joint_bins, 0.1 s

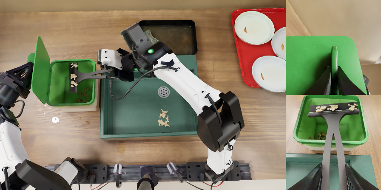R joints 36 115 98 -40 -36 -45, 341 127 198, 0 75 -67, 100 3 4, 31. L joints 46 75 45 6 72 -56, 329 360 285, 88 -46 -11, 2 -20 98, 9. Camera 30 4 900, 31 1 -95, -2 -100 -1

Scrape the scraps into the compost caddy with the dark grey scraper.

131 123 120 141 140 112 0 128 128 128 128 128 128 0
